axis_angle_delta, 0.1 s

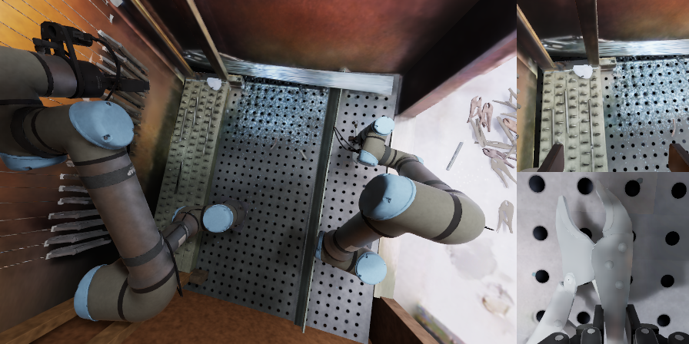R 554 -239 80, 2 -1 -100, -14 99 -1, 21. L 370 546 718, 48 0 -88, 2 -100 1, 87. Camera 186 61 1165, 7 17 -98, 27 -95 -14

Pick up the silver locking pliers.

right position: 0.1 0.0 1.3; rotation: -0.71 -0.70 0.03 0.1; gripper: 0.0
